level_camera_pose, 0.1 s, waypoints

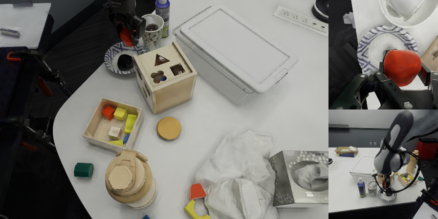R -116 487 508, -2 100 -3, 81 0 -59, 59. Camera 612, 0 89 46, 100 0 0
R471622377498600497581500441059

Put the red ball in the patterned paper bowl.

R471631383499600499584500446019
